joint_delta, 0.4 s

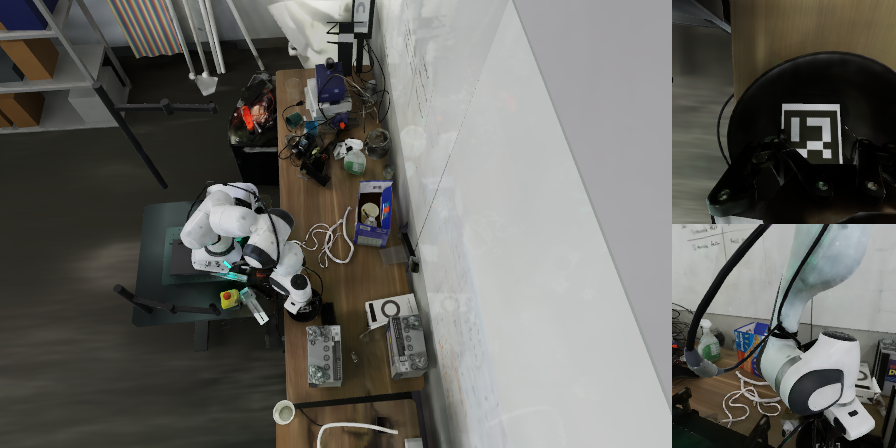R joints -32 50 0 -141 2 192 50, 325 -211 34, -1 0 -100, 100 8 -1, 66. Camera 450 -806 2053, 2 45 -89, 100 -7 -1

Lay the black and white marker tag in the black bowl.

R497513501511498503500515
